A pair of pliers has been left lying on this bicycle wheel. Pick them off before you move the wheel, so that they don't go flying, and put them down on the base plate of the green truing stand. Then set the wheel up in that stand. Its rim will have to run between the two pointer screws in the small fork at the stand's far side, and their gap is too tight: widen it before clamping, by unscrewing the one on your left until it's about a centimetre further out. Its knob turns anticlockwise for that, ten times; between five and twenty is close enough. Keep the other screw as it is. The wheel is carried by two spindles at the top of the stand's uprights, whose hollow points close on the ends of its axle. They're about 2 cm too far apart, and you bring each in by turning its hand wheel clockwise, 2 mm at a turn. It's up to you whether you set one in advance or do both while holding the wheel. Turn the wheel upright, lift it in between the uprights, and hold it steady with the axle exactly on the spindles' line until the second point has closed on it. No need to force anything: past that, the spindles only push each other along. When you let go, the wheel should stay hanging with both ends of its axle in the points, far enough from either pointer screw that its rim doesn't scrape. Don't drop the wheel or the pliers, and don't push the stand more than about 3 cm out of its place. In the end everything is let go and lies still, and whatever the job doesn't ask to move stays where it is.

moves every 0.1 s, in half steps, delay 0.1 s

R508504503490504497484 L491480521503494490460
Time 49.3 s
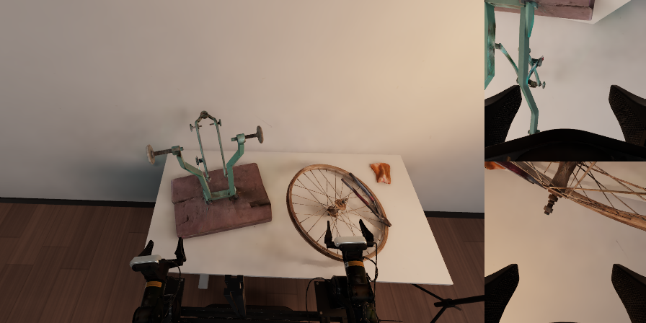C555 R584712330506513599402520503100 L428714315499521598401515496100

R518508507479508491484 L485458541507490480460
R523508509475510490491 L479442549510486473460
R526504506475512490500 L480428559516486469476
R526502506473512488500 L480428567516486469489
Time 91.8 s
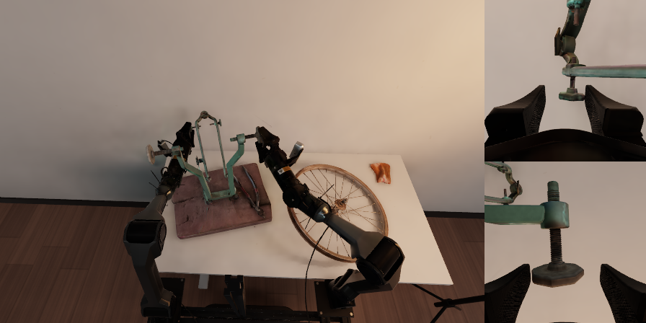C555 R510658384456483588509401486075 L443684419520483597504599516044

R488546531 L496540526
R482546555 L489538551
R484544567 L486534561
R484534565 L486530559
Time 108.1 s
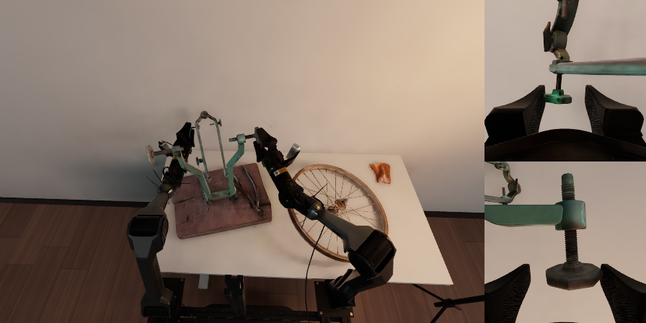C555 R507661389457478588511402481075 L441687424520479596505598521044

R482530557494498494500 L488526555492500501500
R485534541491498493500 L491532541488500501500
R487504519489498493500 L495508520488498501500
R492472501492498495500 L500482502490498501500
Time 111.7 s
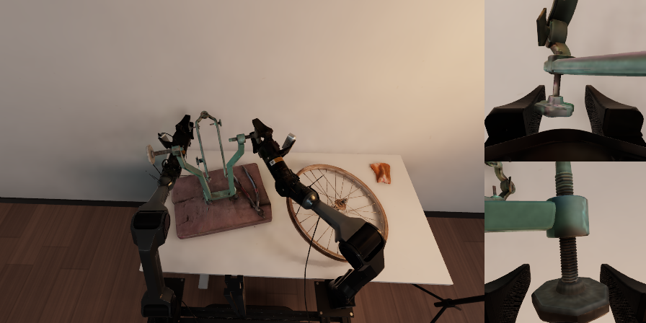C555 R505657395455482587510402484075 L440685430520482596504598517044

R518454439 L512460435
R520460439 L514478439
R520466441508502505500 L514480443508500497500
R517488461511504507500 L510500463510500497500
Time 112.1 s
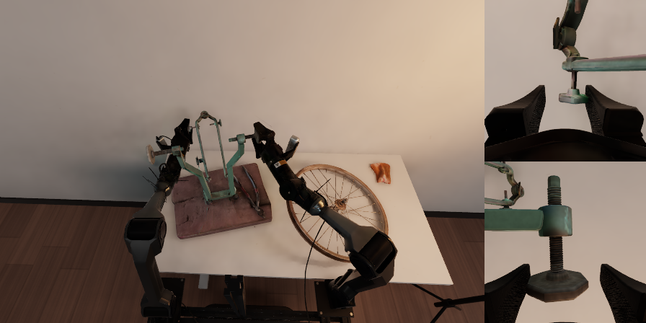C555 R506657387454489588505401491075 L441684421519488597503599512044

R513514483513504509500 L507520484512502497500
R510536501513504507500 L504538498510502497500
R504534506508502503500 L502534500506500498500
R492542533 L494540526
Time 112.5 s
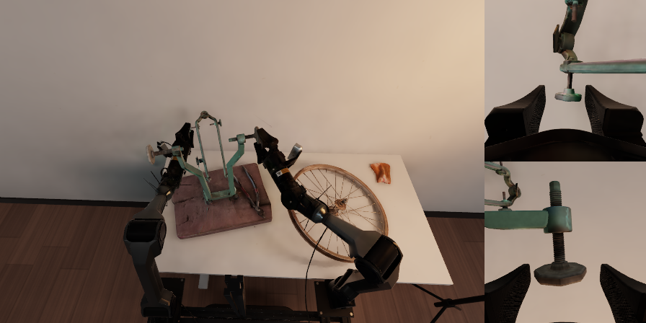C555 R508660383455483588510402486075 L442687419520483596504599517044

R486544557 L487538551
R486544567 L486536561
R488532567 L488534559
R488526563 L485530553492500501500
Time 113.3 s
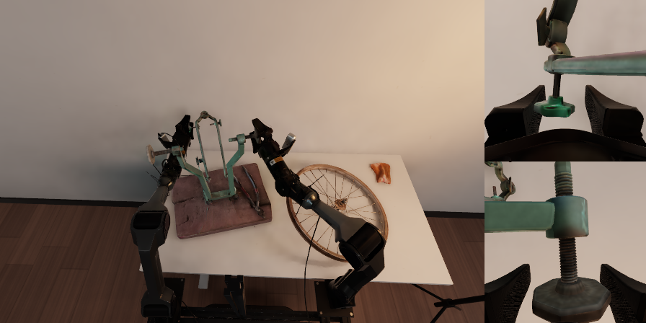C555 R505657395455482587510402484075 L440685430520482596504598517044

R518452439 L512460435
R518460439506502502500 L514476439
R520464441510504505500 L514480443508500497500
R518490463513504507500 L509500461510500497500
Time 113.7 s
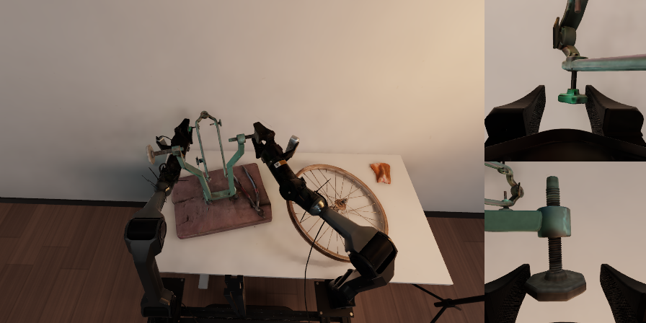C555 R506657386454489588505401491075 L441684421519488598503599512044

R513514483513504507500 L507518482512502499500
R510540501511504507500 L504536498510502499500
R504536506508502503500 L502534502506500500500
R494542532 L494540526
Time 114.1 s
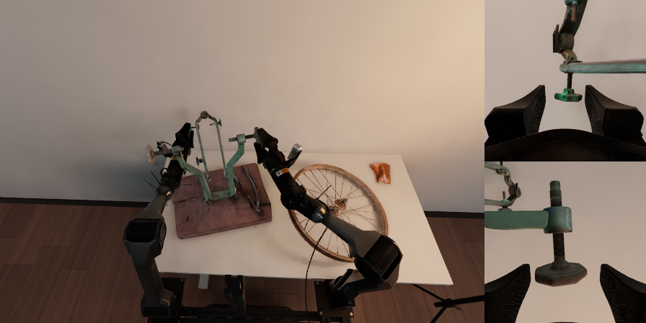C555 R508659384456483588509401486075 L442686419520483597503599516044

R486544557 L485538551
R486544567 L484538561
R486534567 L486534559
R486530565494500494500 L485528553492500499500
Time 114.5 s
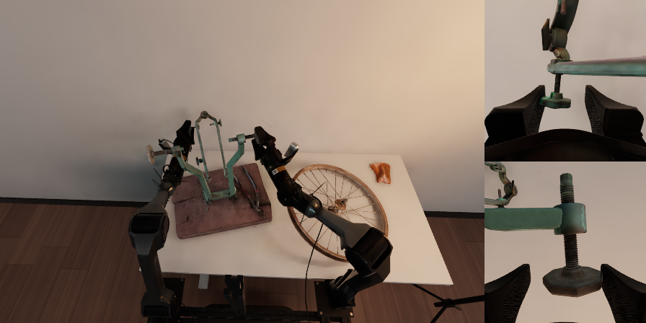C555 R506661389456478587512403481075 L441686425520478596504598521044

R491488541491500493500 L490496531490500501500
R497446514491500493500 L495464508488500501500
R505440478494500494500 L502458474492498501500
R517440449 L510452443
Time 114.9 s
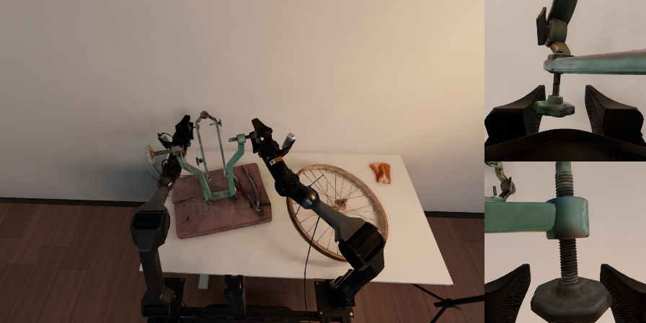C555 R505657395455482587509402484075 L440685430520482596504598517044

R518454439 L512458435
R518460437 L514478439
R520462439508502505500 L514480443506500498500
R517488461513504507500 L509498461510502497500
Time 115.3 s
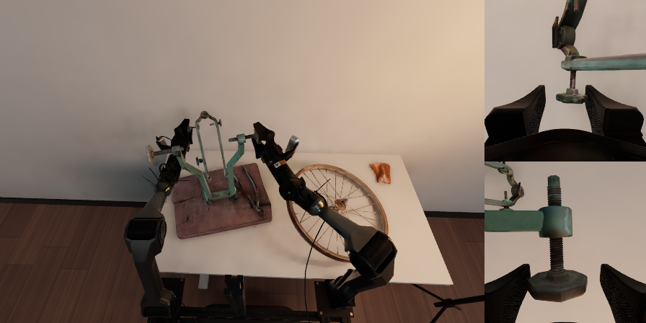C555 R506657386454489588506401491075 L441684420519488597503599512044

R513516485513504507500 L507518482512502497500
R508540501513504507500 L502540498510502499500
R502536506508502503500 L500536502
R492542533 L492542529
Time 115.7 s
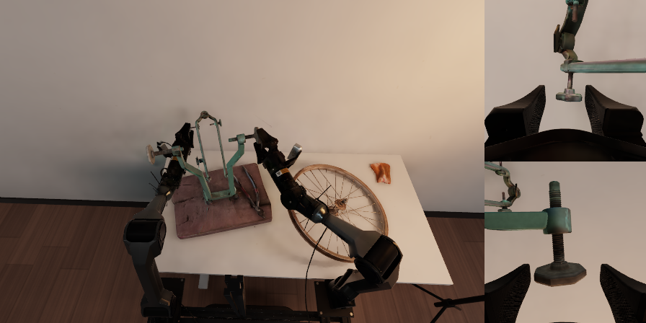C555 R508660384455483588510402485075 L442687419521483596504599517044

R486544557 L485538551
R486544567 L484536561
R486534567 L484532559
R488530565494500494500 L484530555492498499500
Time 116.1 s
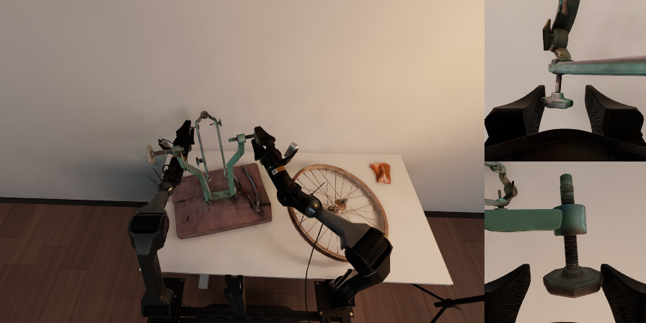C555 R506661389456478587512403481075 L441686425521478595505598522044

R493490541491500493500 L490496531490498501500
R497448516491500493500 L494462506490498501500
R505440478494500494500 L502458472490498501500
R517438449 L510452443
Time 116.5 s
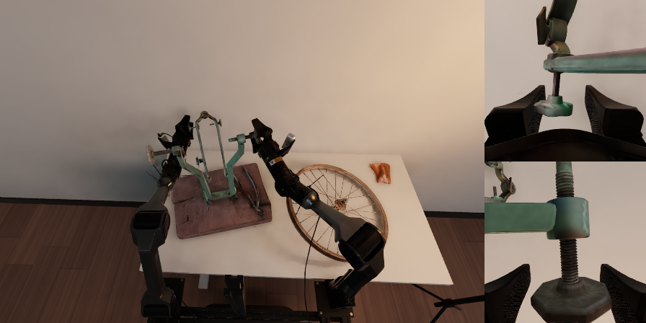C555 R504657395455482587510402484075 L439685430520482596504598517044

R518452439 L514460435
R518462439 L514480439
R520462439508504505500 L514480443508500497500
R515486461513504507500 L510500463510500497500
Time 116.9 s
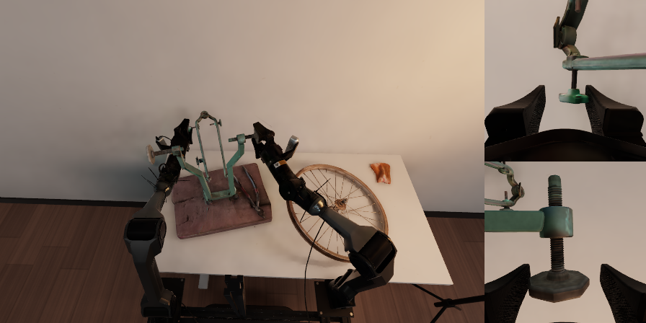C555 R506658387454489588505401491075 L440684421519488597503599512044

R513512483513504507500 L505520484512502497500
R510538501513504507500 L504538498510502499500
R504536506508502503500 L502536502506500500500
R494542532 L492540527
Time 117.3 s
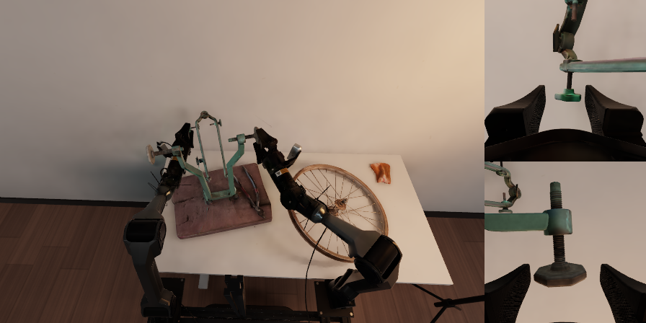C555 R507659383455483588509401486075 L441686419520483596504599517044

R486544559 L485536551
R487544569 L484538561
R488532567 L484534559
R488528563496500496500 L485530553492500501500
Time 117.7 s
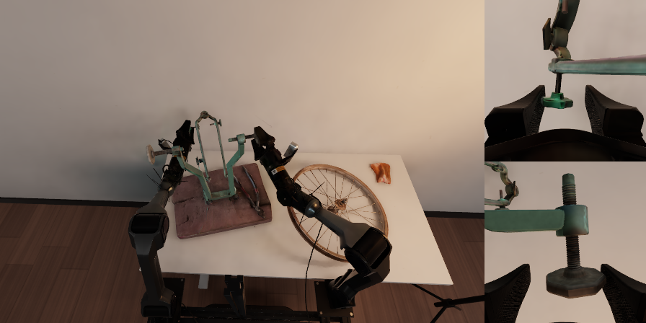C555 R505661391456477587512403481075 L440687426520478595505597522044

R493486539492500495500 L490494531490500501500
R497446516491500493500 L495462508488500501500
R505440480491500493500 L502460474490498501500
R517440449 L510454443
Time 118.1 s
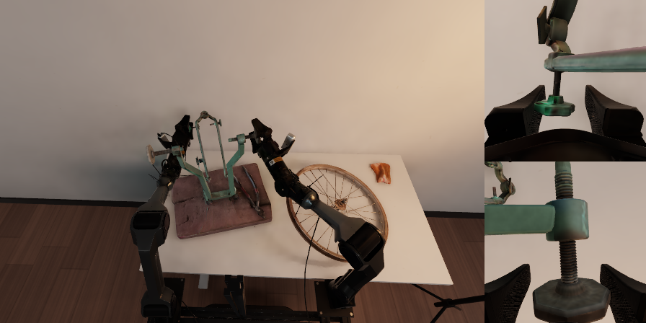C555 R504656394455482588509402485075 L439684429520483597504599516044

R518456441 L512460435
R520458439506502504500 L512478439
R522464442510504505500 L512480443508500497500
R517488461513504507500 L510500463510500497500
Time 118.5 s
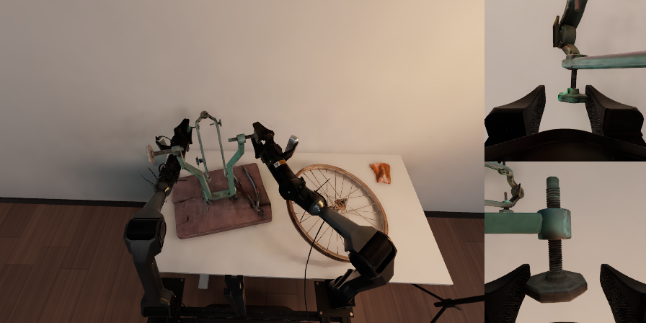C555 R505657387454490588505401491075 L440684421519488597503599512044

R515514483513504509500 L507518484512502497500
R510538501513504507500 L504538498510502497500
R504536506508502503500 L504536500506500498500
R492540533 L494540526
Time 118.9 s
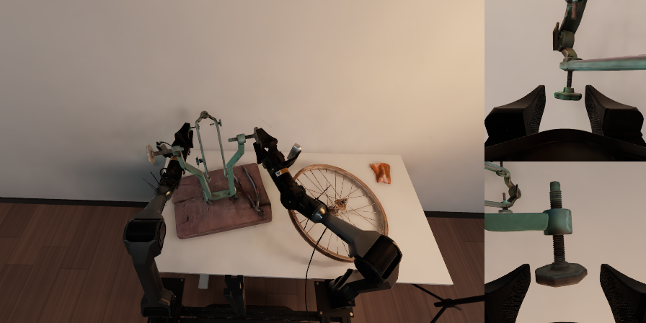C555 R507659384455483588509401486075 L441686419520483596504599517044

R486544557 L487536551
R487544569 L486538561
R488534567 L488534559
R488530563496502496500 L487530553492500501500
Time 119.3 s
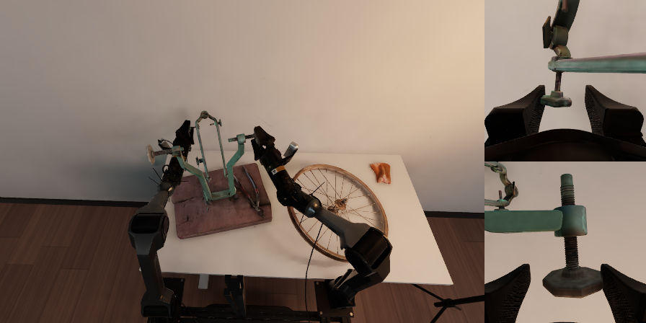C555 R505661391456478587512403481075 L440686426520477595505597522044

R491532547494502494500 L488532537490500503500
R496500524492500495500 L493510516488500503500
R499470508491500493500 L496484500488498501500
R498474506493500492500 L498486498490498501500
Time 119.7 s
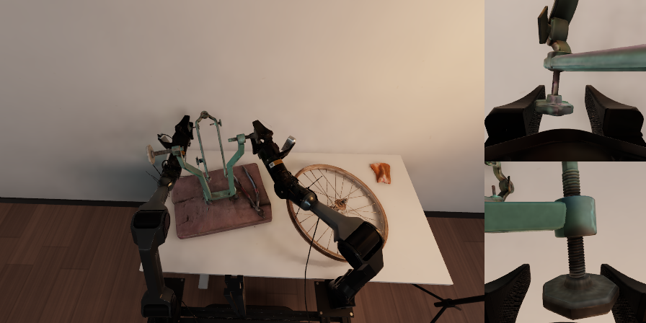C555 R504660395455481587510402484075 L439686430520480596505598519044

R502480502 L498488498
R504492502 L500490498
R504500504 L500492498
R504500504 L500492498
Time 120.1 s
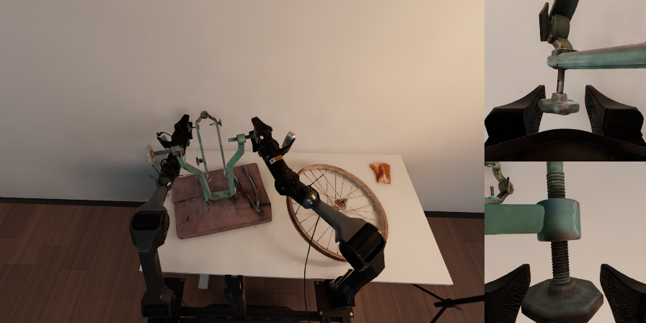C555 R504657395455482587509402484075 L439685430519483597504599516044

R504500504 L500492498
R504500504 L500492498
R502500504 L500494498
R502500504
hold
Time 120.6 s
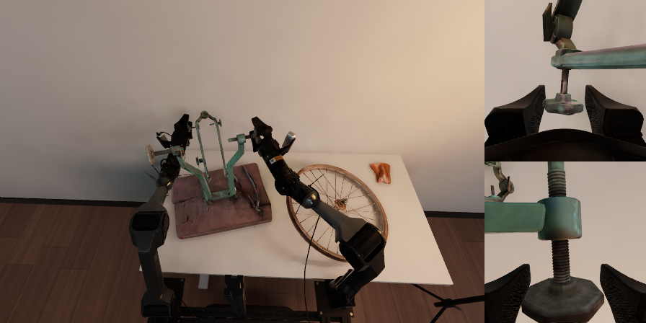C555 R504657395455482588509402484075 L439684430519483597504598517044

hold
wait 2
R506508472 L507506478
R514514443 L511510457
R521518420 L516516441
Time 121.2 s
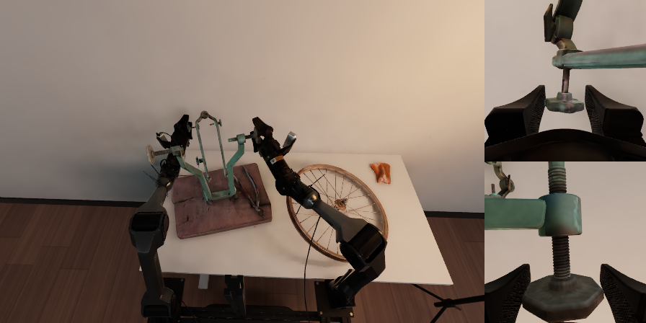C555 R505658394456483588508401485075 L439685428519483597504599516044

R530512416 L512516435
R543512421 L506514433
R549512427 L498514434
R558520440500498500500 L488514433
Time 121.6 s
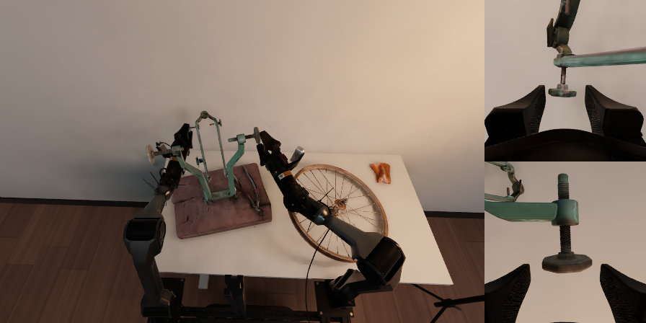C555 R513661380456483588508401485075 L440687416520484597504599516044

R563526450500496496500 L477514429
R556526462500496494500 L474512438
R530536470497492482500 L470512434500496500500
R506546472492490470500 L469512428498494502500
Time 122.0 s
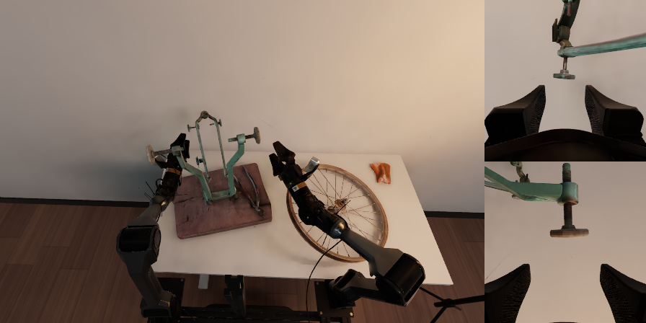C555 R521664374455484588506401485075 L437688407519483597505599516044

R496542476492490472500 L476510439496494502500
R492546476492490468500 L472510438492488503500
R492548474494490464500 L467510432488482503500
R493542478494490468500 L470512444488482503500
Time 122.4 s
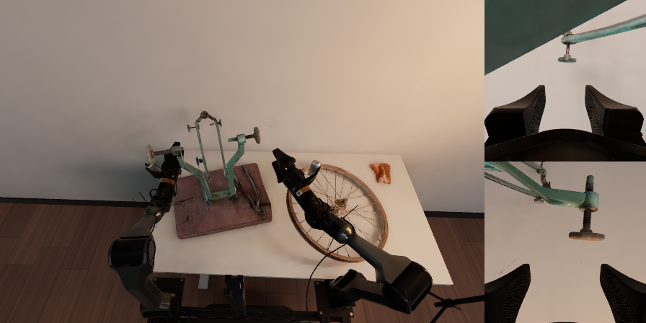C555 R522670370449495586493401490075 L433688396516486598503599514044

R494546476494490466500 L466522442484480501500
R496550474494490464500 L464530436480480501500
R499544478494492468500 L470530444480482501500
R500546476494490466500 L472530440478484499500
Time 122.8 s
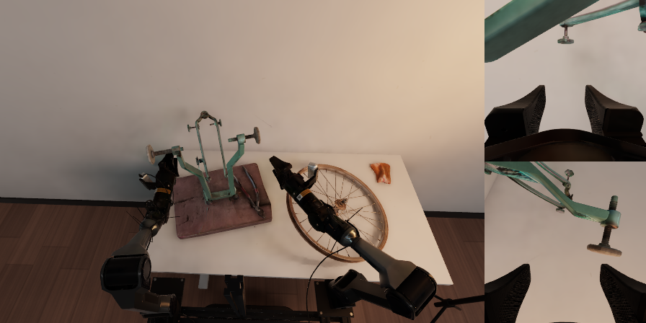C555 R521676367445507583476403493075 L428689386506492600501600508044

R502550474493490462500 L469532432476482500500
R504544476496492468500 L476532441480486499500
R506548476494492466500 L478520437476488500500
R510550471494490464500 L479508431472490498500
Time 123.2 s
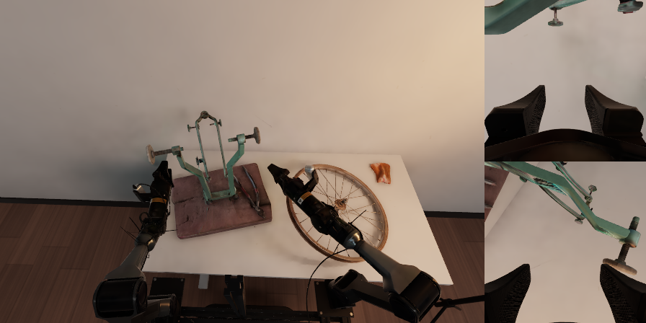C555 R522682363443519580460408494075 L424690375498502600500600498044

R508542475494492470500 L484506441476492498500
R512546473494490468500 L486500441476492498500
R516550473494490464500 L486492435474492498500
R514544475496490468500 L488492445476494498500
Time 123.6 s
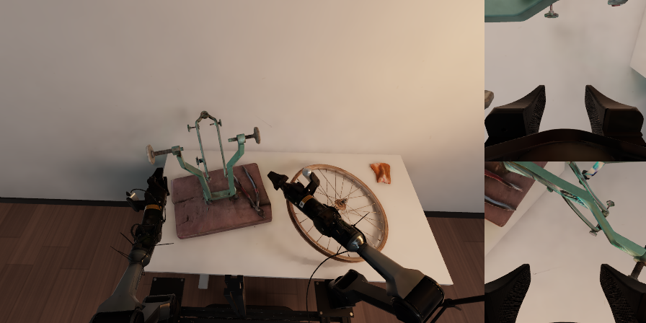C555 R523689359444533576445417495075 L422687364494515599501599485044

R520546473494490466500 L478484447476492498500
R524548470493490462500 L468474448474490496500
R522542474494492468500 L471478458478492497500
R526546474494492466500 L478468477482500495500
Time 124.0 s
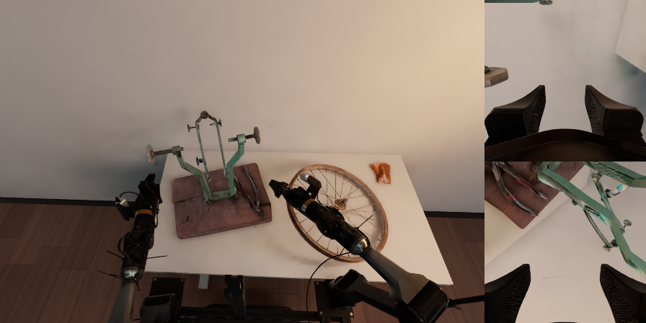C555 R526694355446543573433426494075 L418682356489525596503597475044

R519534481496494476500 L490478495490506495500
R526538476494492472500 L496456502492512495500
R521532481494494476500 L500464504494510494500
R530540476494492470500 L507452508500516498500
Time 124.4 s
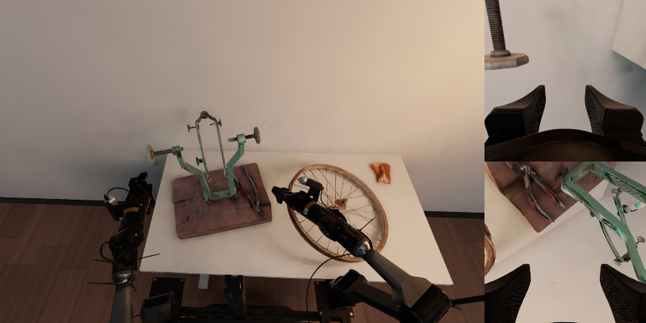C555 R530699352451553569422438493075 L415673353492530595505595471044

R536546472492492466500 L513446511504522500500
R532540474494492470500 L517454513506520498500
R540544473492492466500 L523446513510522501500
R546548471491492462500 L523440511514524503500
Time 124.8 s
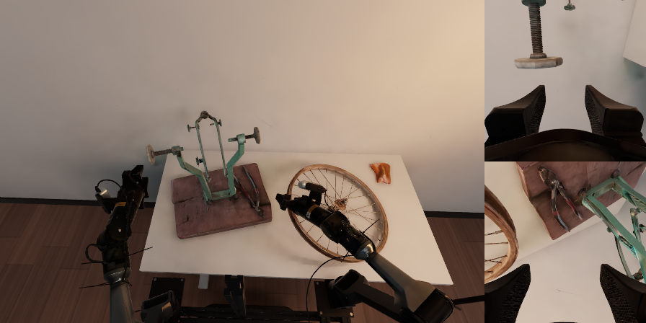C555 R534704348456562565415448492075 L416664354500526597502597474044

R538540475494492468500 L517456511510518501500
R544546475492492464500 L513478509504512500500
R546548475492492464500 L505500510500506498500
R543542479492494468500 L503510510
